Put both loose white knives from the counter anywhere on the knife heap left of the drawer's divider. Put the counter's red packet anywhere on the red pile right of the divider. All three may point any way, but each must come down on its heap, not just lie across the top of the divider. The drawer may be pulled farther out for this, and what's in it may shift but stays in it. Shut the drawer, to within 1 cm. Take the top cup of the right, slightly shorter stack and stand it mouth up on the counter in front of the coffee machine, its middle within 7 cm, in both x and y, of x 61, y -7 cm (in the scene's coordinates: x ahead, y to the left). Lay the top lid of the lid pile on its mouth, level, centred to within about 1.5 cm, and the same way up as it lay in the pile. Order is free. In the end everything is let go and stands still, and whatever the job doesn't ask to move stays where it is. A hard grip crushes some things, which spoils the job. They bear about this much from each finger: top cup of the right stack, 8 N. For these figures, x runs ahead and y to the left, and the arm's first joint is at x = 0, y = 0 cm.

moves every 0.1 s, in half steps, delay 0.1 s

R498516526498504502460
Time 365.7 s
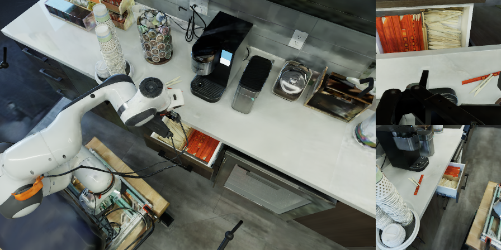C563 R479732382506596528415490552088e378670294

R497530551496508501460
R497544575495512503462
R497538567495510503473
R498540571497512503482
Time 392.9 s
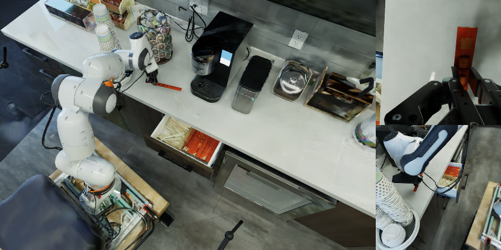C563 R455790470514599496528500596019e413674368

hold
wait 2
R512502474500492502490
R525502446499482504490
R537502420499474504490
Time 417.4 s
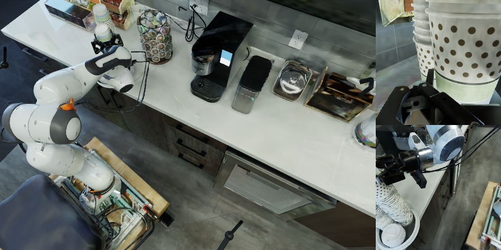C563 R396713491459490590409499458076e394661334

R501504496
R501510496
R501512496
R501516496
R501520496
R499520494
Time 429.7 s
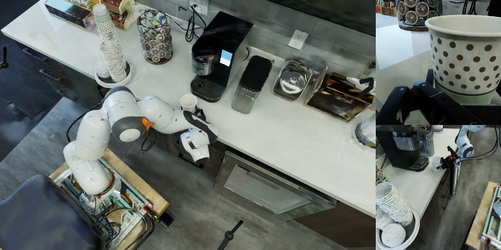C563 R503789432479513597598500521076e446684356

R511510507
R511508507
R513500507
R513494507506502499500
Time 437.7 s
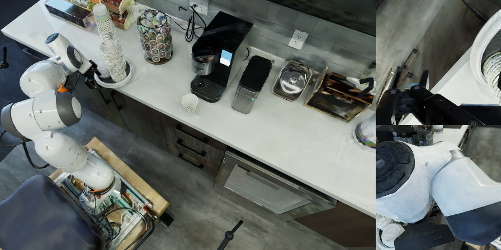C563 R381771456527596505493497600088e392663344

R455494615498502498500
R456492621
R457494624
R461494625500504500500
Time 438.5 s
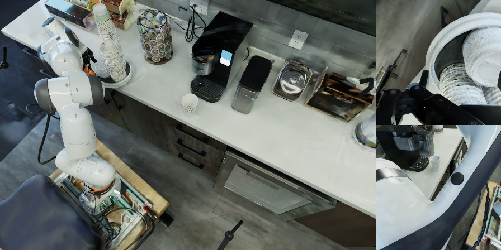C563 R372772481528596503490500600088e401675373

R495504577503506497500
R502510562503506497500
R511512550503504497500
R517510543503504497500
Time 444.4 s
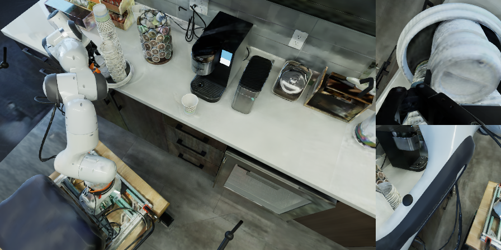C563 R374774495531595502492500600080e399685384

R500504502
hold
hold
hold
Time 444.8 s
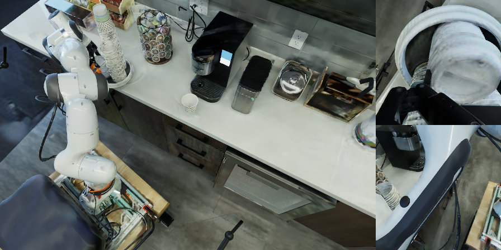C563 R373775495530595502492501600080e399686385

hold
R497498469
R493498439
R492498410500498498490
R498494418
R504492409507498497490
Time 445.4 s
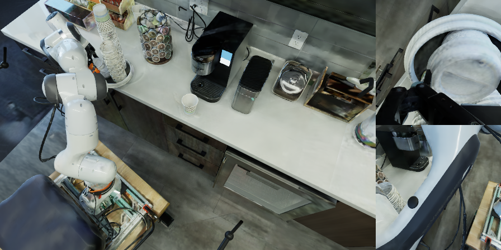C563 R371775490530595500490503599080e399683382

R508496401507500497490
R510498394507500497490
R520498386507498497490
R529498383509498498490
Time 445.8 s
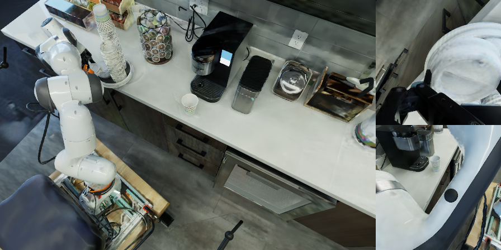C563 R369774478530596500487504599080e398676373

R536498397509496498490
R551496401507494495490
R563496404507490495490
R557496421507492497490
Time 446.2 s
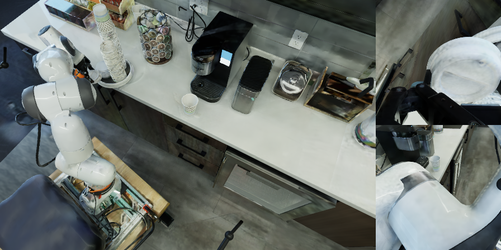C563 R370773467529596502486503599080e397669362

R572496428507490497490
R583494433507488497490
R578496444507490497490
R591494451507490497490
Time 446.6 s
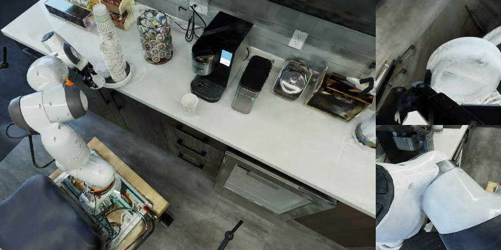C563 R378773457529596503480503598080e393664348

R596494456507488497490
R599494461507486497490
R604494466507486497490
R606494469507486497490
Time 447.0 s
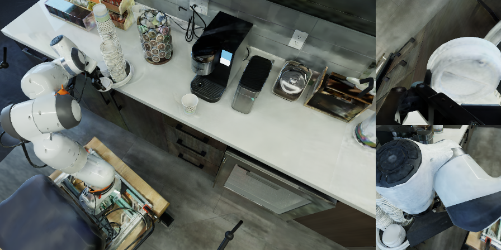C563 R390771453529595505473503596080e391662340

R607494471506486499490
R584496474506490499490
R583496476506490499490
R586496474506488499490
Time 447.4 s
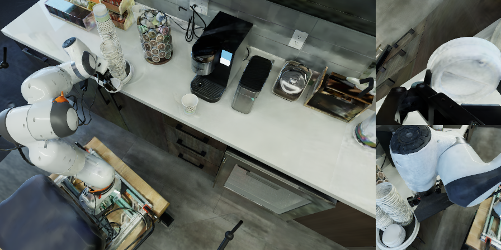C563 R404770451529595507467503594080e391661334

R596496473506488499490
R580496475506492499490
R580496473506492499490
R582496474506490499490
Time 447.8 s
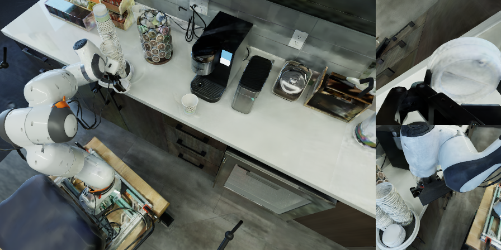C563 R416769449528596509462502593080e391661332

R593496472506490499490
R576498474504492499490
R578498473504492499490
R578496473504492499490
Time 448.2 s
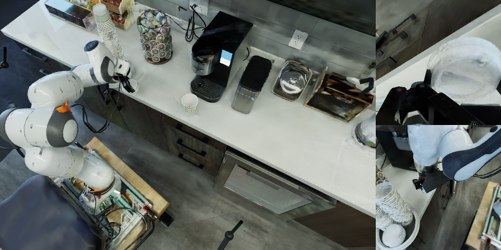C563 R427768447528596510458502591080e392661330

R589496469506492499490
R572496473506494499490
R574498472506494499490
R577496470507494497490
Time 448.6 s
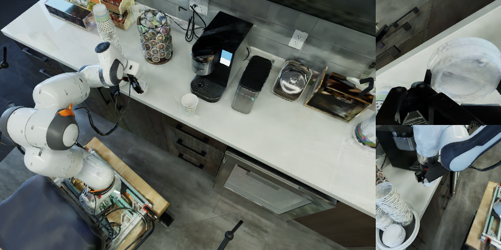C563 R439767445527596512455502589080e393661330

R588496467505494497490
R570498471504496499490
R572498471504496499490
R576496472506494499490
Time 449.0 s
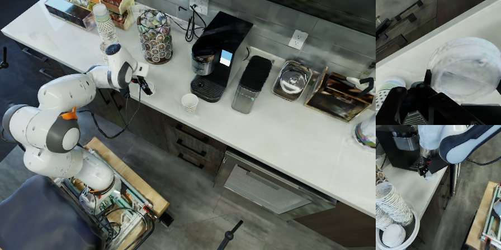C563 R450767442527596512453502588080e395661329

R588496473506494499490
R573498478504496499490
R575498478504496499490
R578498483504494499490
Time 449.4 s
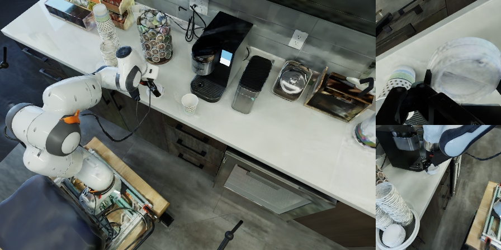C563 R462765438527595513450502587080e397661329

R590498482504494499490
R575500486
R579500487
R583500488504496499490
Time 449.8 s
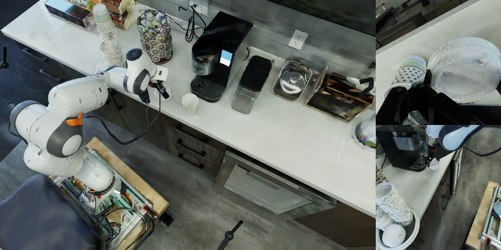C563 R473764435526595514448502585080e399661329

R593498486504494499490
R578500489
R583500488
R585502489502496498490
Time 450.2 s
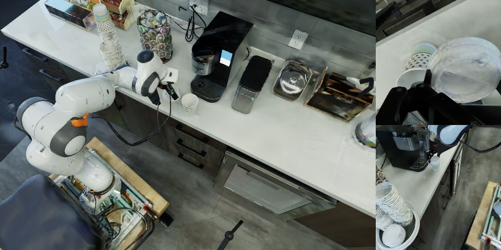C563 R484763432526595515446501584080e402661331

R587500487
R578502489
R569508493504498499490
R558512497
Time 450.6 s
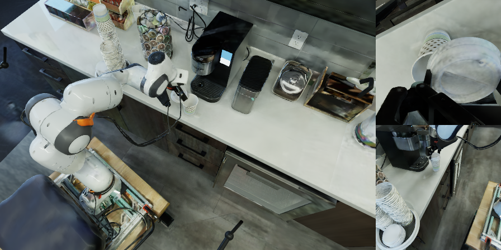C563 R495763430525596516445501583080e406662334

R552514497
R548514497
R542512497
R537510498
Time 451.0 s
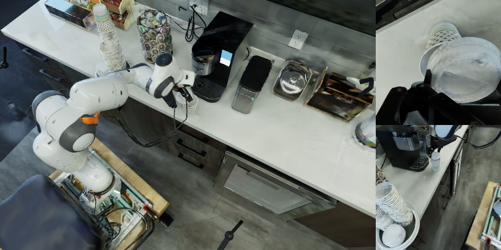C563 R500764430524596516444500583080e408662336

R535508498
R533508497
R534508495
R530508495
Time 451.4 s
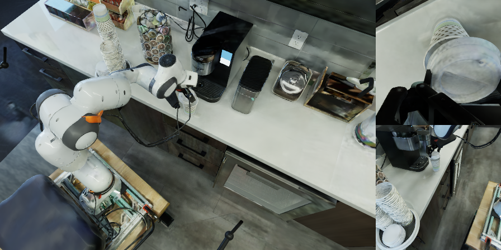C563 R504765430524596516444500583080e410663338

R526506496
R519504496
R517504498
R515504497
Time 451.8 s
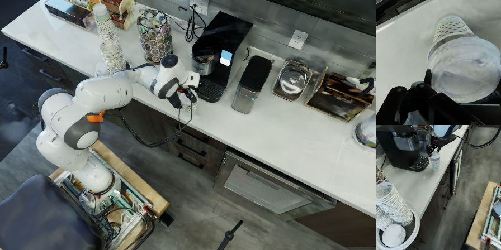C563 R506766430524596516444500583079e411663339

R515504497
R511504496
R507504495
R500502498
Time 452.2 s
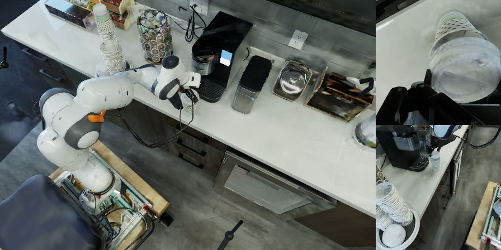C563 R507766430525595517444500583079e412663339

hold
R496500499
R495500497
R495500497
R495500497
R496500499
R496498499
R496498499
R496498499
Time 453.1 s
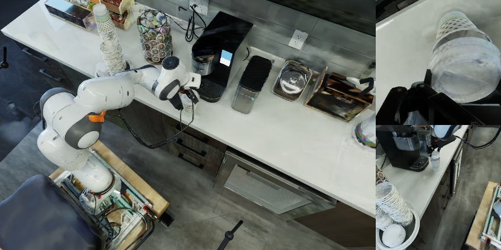C563 R508766429526595517444500583079e412663340

R496506499
R496510501
R496516501
R498516502
R499518504
R501520504
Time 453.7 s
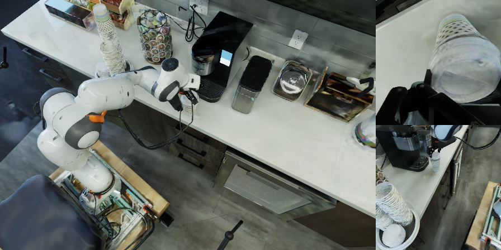C563 R507768429526595518444500583079e412663340

R501520506
R503518507
R505512507
R505508507
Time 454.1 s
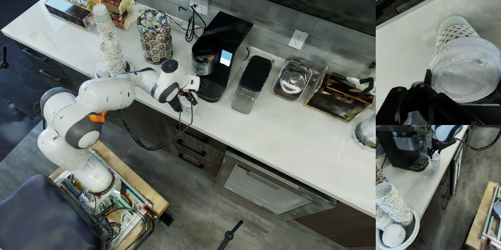C563 R507770429526595518444500583079e412663340

R505506507
R505506507
R505506507
R505504507
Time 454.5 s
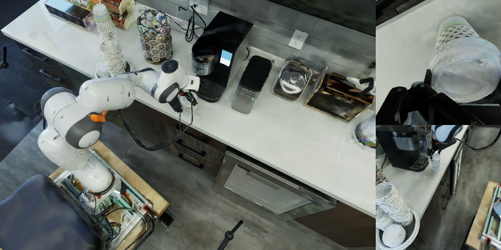C563 R507770429526595518444500583079e412663340

R503502507
R503498505
R503496505
R503496503
